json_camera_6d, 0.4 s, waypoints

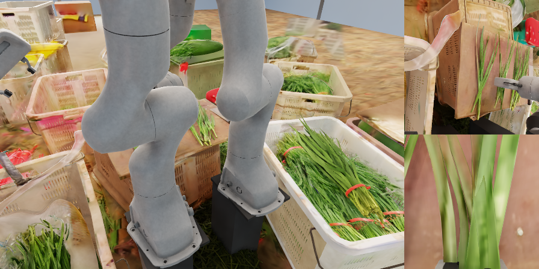R -189 -19 1040, 0 84 55, 92 -21 32, 17. L -519 -151 705, 46 51 72, 67 -74 9, 78. Camera 603, 0 -84 -55
{"right": {"position": [-0.189, -0.019, 1.040], "rotation": [-0.386, -0.503, 0.773, 0.922, -0.211, 0.324], "gripper": 0.017}, "left": {"position": [-0.519, -0.151, 0.705], "rotation": [-0.581, -0.443, 0.683, 0.669, -0.738, 0.090], "gripper": 0.078}}

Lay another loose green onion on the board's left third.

{"right": {"position": [-0.209, 0.008, 1.021], "rotation": [-0.510, -0.470, 0.720, 0.860, -0.279, 0.426], "gripper": 0.015}, "left": {"position": [-0.519, -0.151, 0.705], "rotation": [-0.581, -0.443, 0.683, 0.669, -0.738, 0.090], "gripper": 0.078}}
